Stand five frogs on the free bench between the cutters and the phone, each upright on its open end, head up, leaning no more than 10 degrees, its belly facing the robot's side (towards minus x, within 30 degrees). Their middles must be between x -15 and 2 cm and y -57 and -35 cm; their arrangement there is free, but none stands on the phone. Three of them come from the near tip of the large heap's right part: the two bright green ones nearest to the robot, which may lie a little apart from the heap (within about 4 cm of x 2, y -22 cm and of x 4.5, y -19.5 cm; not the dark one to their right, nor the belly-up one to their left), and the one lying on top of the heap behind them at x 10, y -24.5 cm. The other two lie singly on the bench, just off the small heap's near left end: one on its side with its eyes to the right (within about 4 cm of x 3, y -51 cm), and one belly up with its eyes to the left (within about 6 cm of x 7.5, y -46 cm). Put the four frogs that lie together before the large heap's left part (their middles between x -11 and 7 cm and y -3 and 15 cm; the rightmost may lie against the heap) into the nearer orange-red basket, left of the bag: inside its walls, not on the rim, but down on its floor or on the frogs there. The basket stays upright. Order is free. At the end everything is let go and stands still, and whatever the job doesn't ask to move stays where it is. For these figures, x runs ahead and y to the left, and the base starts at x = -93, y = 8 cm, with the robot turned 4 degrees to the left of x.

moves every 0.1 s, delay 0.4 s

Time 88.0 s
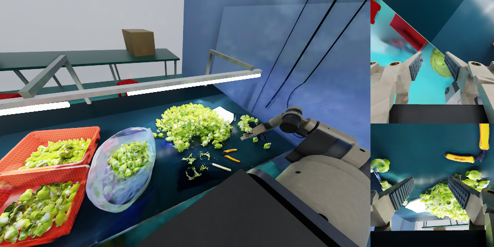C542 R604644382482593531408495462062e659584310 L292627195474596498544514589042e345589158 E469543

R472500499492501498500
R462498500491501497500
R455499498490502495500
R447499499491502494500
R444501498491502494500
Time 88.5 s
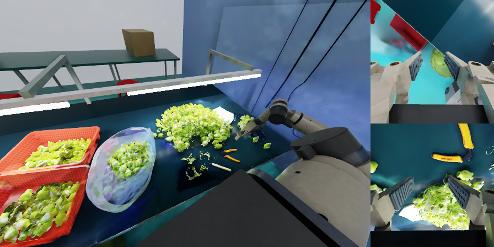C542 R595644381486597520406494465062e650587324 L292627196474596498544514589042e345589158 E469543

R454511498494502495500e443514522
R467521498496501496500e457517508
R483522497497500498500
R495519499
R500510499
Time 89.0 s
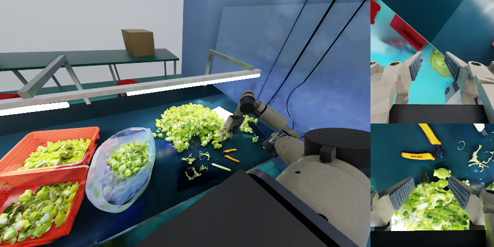C542 R571646380497600504404498471062e622594345 L292627195474596498543514589042e345589158 E469543

R501502499
hold
hold
R501508497500502500500
R501516495500503500500
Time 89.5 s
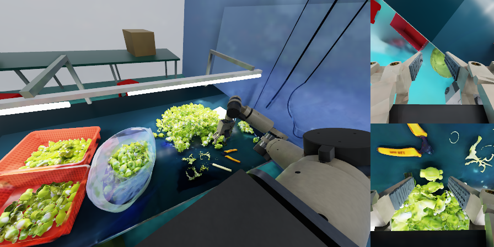C542 R565654379500600500404500472062e613600345 L292627196474596498544514589042e345589158 E469543

R501519496
R501519497
R501516498
R501514499e497509494
R500510500e496508495
R500506499
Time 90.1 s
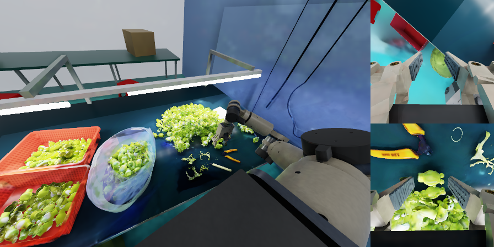C542 R565660378500600501403500474062e614602343 L292627196474596498544514589042e345589158 E469543

R500503499
hold
hold
hold
R501500500500501500484
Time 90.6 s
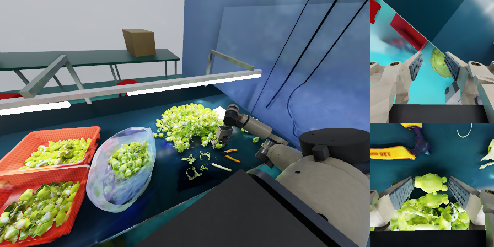C542 R565666377500600500403500474062e613605341 L292627196474596498544514589042e345589158 E469543

R501500500500501500484
R500500500500500500488
R500500500500500500493
R500500500500500500493
R500500500500500500493
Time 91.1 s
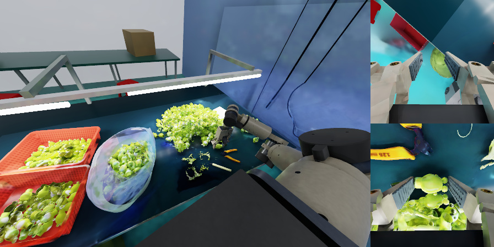C542 R565666377500600500403500475054e613605341 L292627196474596498544514589042e345589158 E469543

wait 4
R500498499
R500496498
R500496496
R499497493
R499498492499500500504
R499499492
R499502494
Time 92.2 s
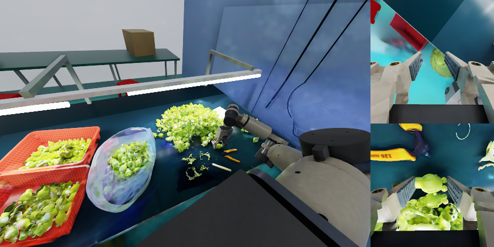C542 R565665377500600500403500474053e613605341 L292627196474596498544514589042e345589158 E469543

R499504496
R500503498
R501502499
R501502500
hold
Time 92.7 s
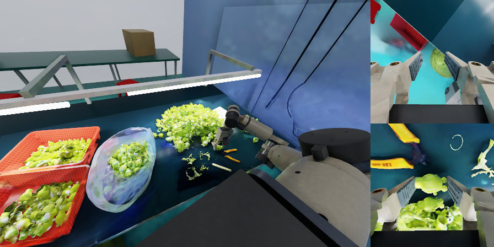C542 R564665373500600500403500474053e614606340 L292627196474596498544514589042e345589158 E469543

hold
hold
R500500500500500500515
R500500500500500500515
R500500500500500500512
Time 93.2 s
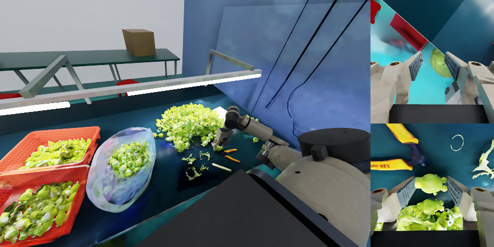C542 R564666373500600500403500474053e614606339 L292627196474596498544514589042e345589158 E469543

hold
hold
hold
hold
hold
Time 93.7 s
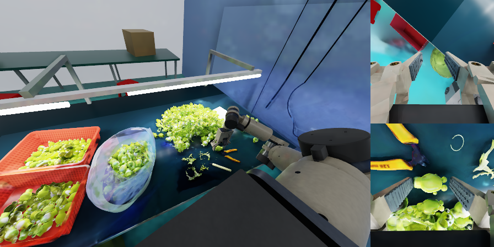C542 R564666373500600500403500474067e614606340 L292627196474596498544514589042e345589158 E469543

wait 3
R500484499501502499476
R499468499501504499476
R497474500505517495482
R497485500508530491500
R496491499510533492500
R496492499512532493500e469511498
R496493497512531493500e468511496
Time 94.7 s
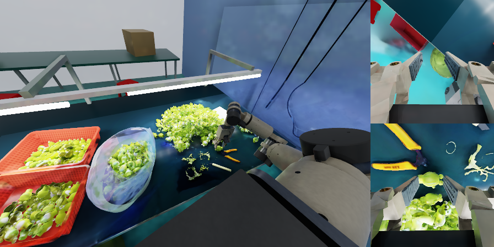C542 R564658372503600502402503483045e611605341 L292627196474596498544514589042e345589158 E469543

R495494496513531494500
R495494497515530495500
R494494497516530496500
R494495496514525497500
R494496496512520497500
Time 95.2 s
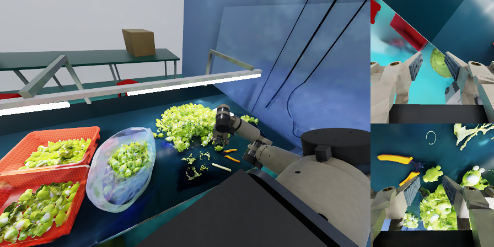C542 R563652372525595516415514551043e594609341 L292627196474596498544514589042e345589158 E469543

R493500496508512498500
R492504495504505500500
R496503497
Re501498503
hold
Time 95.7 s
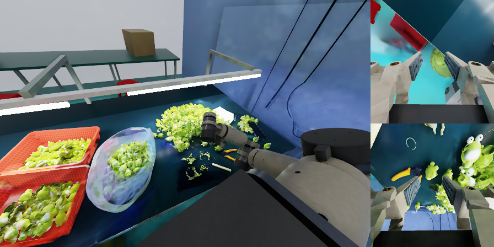C542 R559650370539589525444501583043e582612338 L292627195474596498544513589042e345589158 E469543

hold
hold
hold
R505509502
R509517504499499500500
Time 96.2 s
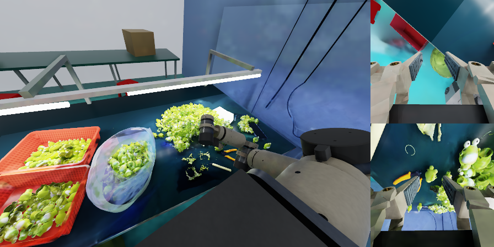C542 R559651370539588526446499584043e581612337 L292627196474596498544513589042e345589158 E469543

R511519504
R510519505
R509516504
R507513503
R505509503
R504506502
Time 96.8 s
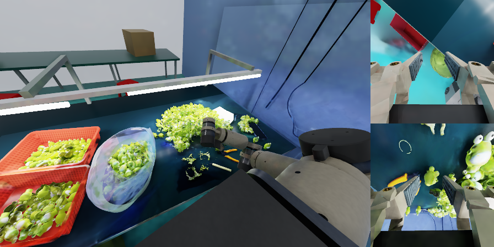C542 R562657371539589525445500584043e586614336 L292627196474596498544514589042e345589158 E469543

R502503501
Re503497503
Re503497503
hold
hold
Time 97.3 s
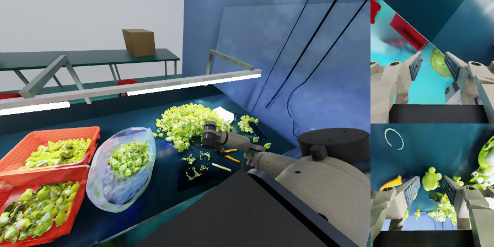C542 R564663373539589525445500584043e590615336 L292627196474596498544514589042e345589158 E469543

hold
R500500499500500500476
R500500499500500500476
R500501500500500500484
R500501500500500500495
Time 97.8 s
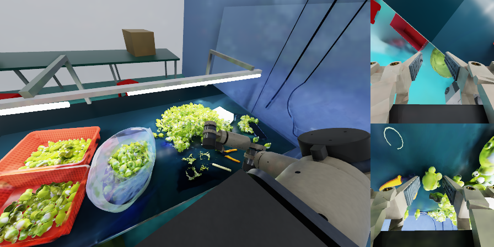C542 R564663373539589525445500584043e591614336 L292627196474596498544514589042e345589158 E469543

R500500500500500500495
R500500500500500500495
R500500500500500500505
hold
hold
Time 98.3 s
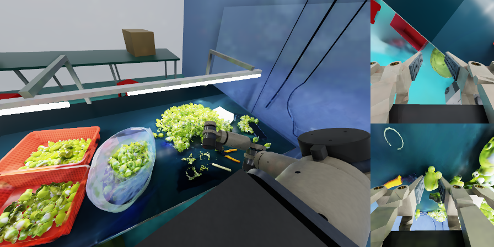C542 R564663373539589525445500584025e591613337 L292627196474596498544514589042e345589158 E469543

hold
R506484499
R511468498500499499500
R522470497490489495500
R533476496481480490500
R536486496479477489500
R535496496477476490500
R532499496476477492500
R529499496476479493500
R528498496476478494500e519480510
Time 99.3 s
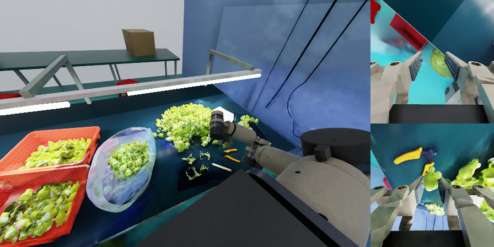C542 R576651371544588517430522568025e595608342 L292627196474596498544514589042e345589158 E469543

R528498496475478495500e518480509
R529498497474479496500
R526499497474479498500
R527498496474479499500
R528498496472479500500
